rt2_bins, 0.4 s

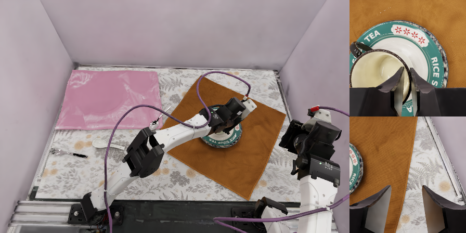R 241 -398 201, 75 -29 -59, -36 -93 0, 49. L 361 -212 89, 49 -54 -68, -80 -60 -11, 10. Camera -96 28 878, 52 -1 -85, 2 -100 2

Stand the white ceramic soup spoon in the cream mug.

0 128 128 128 128 128 128 119 129 130 128 129 129 128 166
